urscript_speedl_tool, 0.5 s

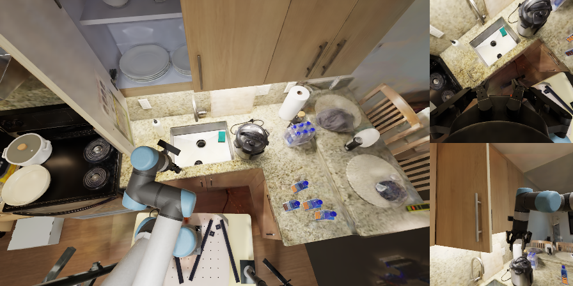R -203 777 279, 6 96 26, 88 8 -48, 57. Camera 1347, 0 89 45, 100 0 0

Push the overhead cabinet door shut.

speedl(in_tool([-0.026, -0.042, -0.017, 0.10, 0.29, -0.22]), a=5)
rq_move(148)
